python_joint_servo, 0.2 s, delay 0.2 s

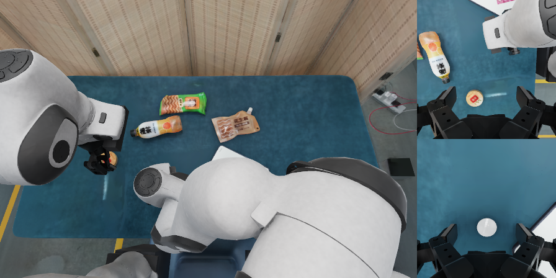R joints 35 22 19 -142 -22 161 15, 251 140 19, 0 0 -100, 22 -98 0, 82. L joints -1 -40 1 -153 -1 112 45, 332 245 317, 0 -3 -100, -100 0 0, 85. Camera 156 -12 867, 37 3 -93, 5 -100 -1
right.servo_j([0.604, 0.378, 0.333, -2.483, -0.377, 2.818, 0.270])
right.gripper.move(0.082)
left.servo_j([-0.019, -0.697, 0.019, -2.666, -0.017, 1.961, 0.786])
left.gripper.move(0.085)

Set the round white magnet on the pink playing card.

right.servo_j([0.605, 0.378, 0.333, -2.483, -0.377, 2.817, 0.270])
right.gripper.move(0.038)
